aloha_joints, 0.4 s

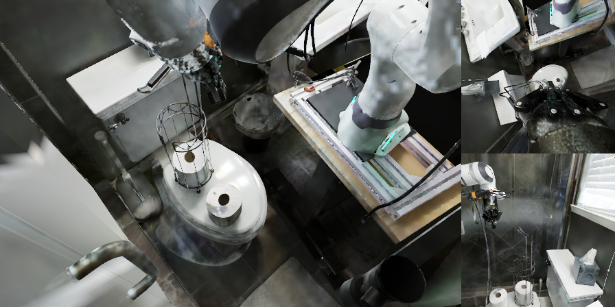R joints -8 -6 2 -120 -17 92 12, 409 -120 721, -39 -23 -89, 18 93 -31, 0. Camera 601 274 1161, -26 -46 -85, -87 48 0
[-0.140, -0.107, 0.029, -2.089, -0.289, 1.602, 0.211, 0.00]

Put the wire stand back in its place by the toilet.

[-0.174, 0.055, -0.018, -1.858, -0.402, 1.471, -0.260, 0.00]
